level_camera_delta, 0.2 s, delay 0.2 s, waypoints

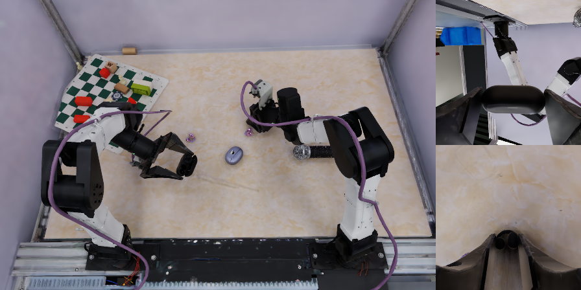R 80 940 598, -66 48 57, 68 7 73, 26. L -125 811 371, 77 58 -28, 35 -1 94, 69. Camera 960, -3 88 47, 100 4 0

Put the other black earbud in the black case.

R498469468493493484494 L464497482496495502459
